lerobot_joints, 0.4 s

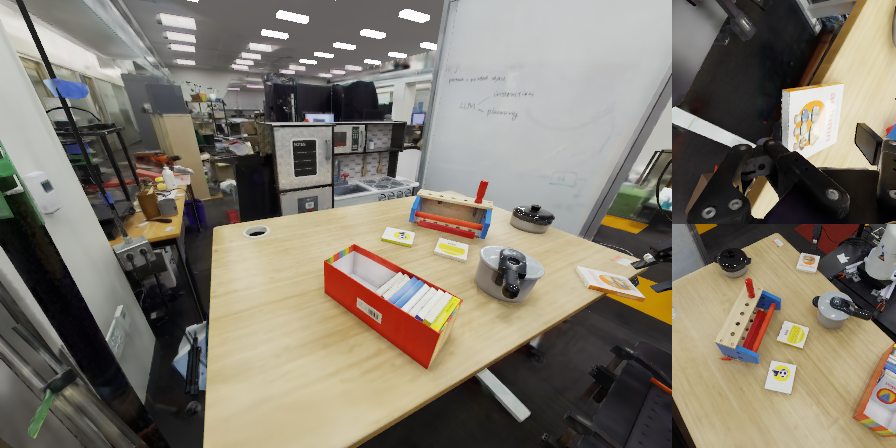R joints -22 -15 -47 -162 44 134 -50, 239 -235 51, 54 37 -75, 62 43 66, 71. Camera 241 647 406, 77 -46 -45, -50 -86 2
{"j1.pos": -21.8, "j2.pos": -14.5, "j3.pos": -47.0, "j4.pos": -162.4, "j5.pos": 44.3, "j6.pos": 133.6, "j7.pos": -49.7, "grip.pos": 81}

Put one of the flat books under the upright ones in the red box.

{"j1.pos": -22.3, "j2.pos": -14.1, "j3.pos": -46.9, "j4.pos": -161.8, "j5.pos": 45.7, "j6.pos": 132.0, "j7.pos": -50.4, "grip.pos": 81}
